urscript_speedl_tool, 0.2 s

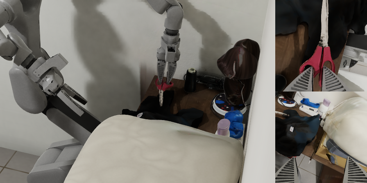R -205 1020 1260, 73 64 -23, 2 -36 -93, 119. L 120 1151 1608, -10 99 -9, -100 -10 1, 21. Camera 1241, 0 60 80, 100 0 0

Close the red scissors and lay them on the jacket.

speedl(in_tool([0.000, 0.000, 0.000, 0.00, 0.00, 0.00]), a=5) # right
rq_move(3) # right
speedl(in_tool([0.154, 0.049, 0.005, -0.07, 0.14, -1.13]), a=5) # left
rq_move(226) # left
